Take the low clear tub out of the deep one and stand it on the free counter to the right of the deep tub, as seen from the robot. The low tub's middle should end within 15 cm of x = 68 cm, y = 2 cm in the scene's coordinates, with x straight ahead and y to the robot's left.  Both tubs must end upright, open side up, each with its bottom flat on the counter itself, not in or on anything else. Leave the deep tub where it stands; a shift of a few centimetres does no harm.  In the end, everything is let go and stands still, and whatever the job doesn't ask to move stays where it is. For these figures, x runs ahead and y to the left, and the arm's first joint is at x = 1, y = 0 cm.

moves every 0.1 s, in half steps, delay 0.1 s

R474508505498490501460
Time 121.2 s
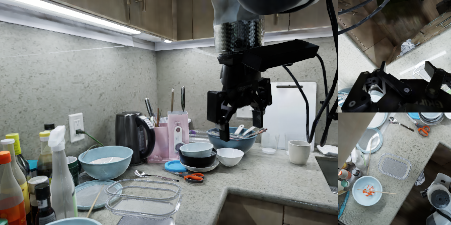C509 R537532366511598516413517454089e615441274

R447514511496480501460
R422522518494470502463
R403526523492464500473
R401528526490464501483
R398528529490462501492
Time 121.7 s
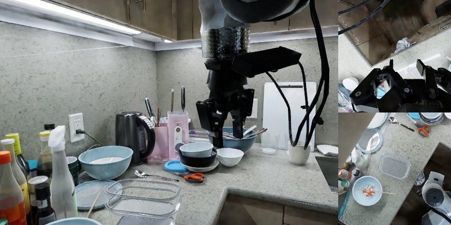C509 R528536367508598516419516443053e611440280

R396530529490462501500
R396528529490462501500
R396530527490460501500
R394532528492460500500
R396534529492460500500
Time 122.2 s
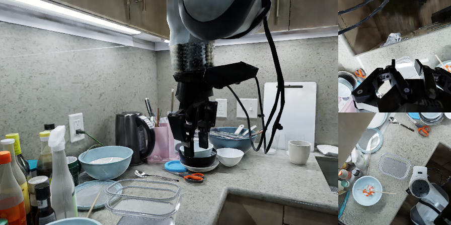C509 R512541370504599512434511426049e601441293

R396536529492460502500
R399540531492460502500
R401540532492460500500
R403544532494460500500
R409544532494462500500
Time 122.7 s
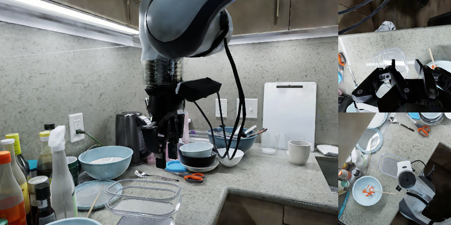C509 R496549373501600507453506412049e590446305

R421542529494466502500
R432536525496472501500
R450524520498480501500
R459520518500482500500
R466516514500484500500
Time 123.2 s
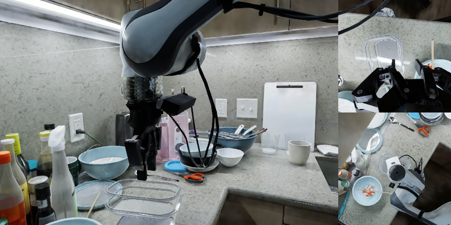C509 R485556376500600503467502405049e582452314

R470516513500484500500
R475516513500486500500
R477514513500486500500
R477514513500488500500
R477514513500488500500
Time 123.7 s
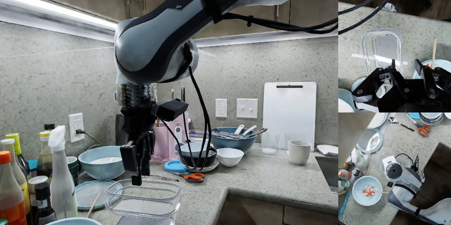C509 R481560376499600501474501403049e579455317

R479512512500488500500
R482508511500490500500
R486504510502492499500
R488500508
R490498507
